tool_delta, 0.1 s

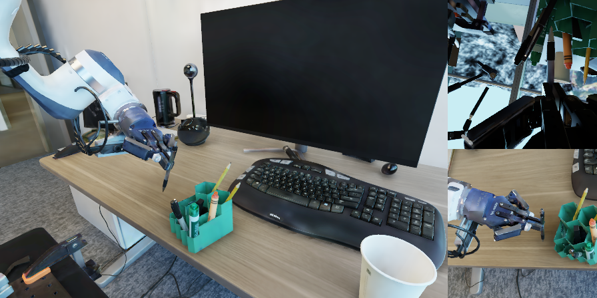R -130 220 463, 61 43 -67, 65 22 73, 7. Camera 388, -2 38 92, 100 4 0

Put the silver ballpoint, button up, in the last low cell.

R505496507517497523493
